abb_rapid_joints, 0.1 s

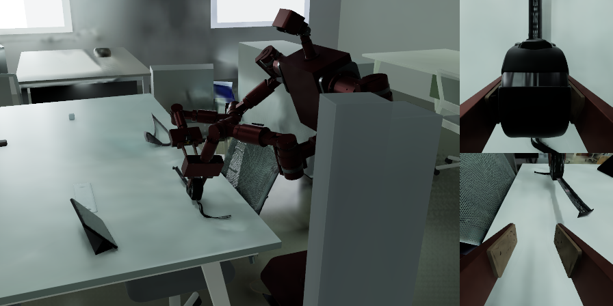R joints 155 -64 -85 -49 73 110 -97, 441 -323 85, 0 85 -53, 100 0 1, 40. L joints -6 92 -4 -62 -78 57 27, 514 4 85, 15 -47 -87, -99 -5 -14, 44. Camera 978 1677 844, -32 -88 -34, -94 34 0
T_ROB_R: MoveAbsJ [155.2,-63.7,-85.0,-49.4,73.3,110.2,-96.8], vmax, fine, tool0;
T_ROB_R: g_MoveTo 40.0;
T_ROB_L: MoveAbsJ [-6.3,92.3,-3.8,-61.8,-78.1,56.9,26.9], vmax, fine, tool0;
T_ROB_L: g_MoveTo 43.6;

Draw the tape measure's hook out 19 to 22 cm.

T_ROB_L: MoveAbsJ [-2.9,84.0,-7.0,-57.4,-67.6,45.6,35.6], vmax, fine, tool0;
T_ROB_L: g_MoveTo 30.3;
